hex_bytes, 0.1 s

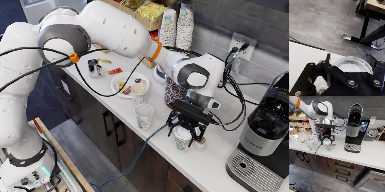R 135 727 510, -31 88 -36, -85 -8 52, 82. Camera 863, 0 69 72, 100 0 0

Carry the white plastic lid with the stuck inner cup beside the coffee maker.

7EC7F084580383A8032DD
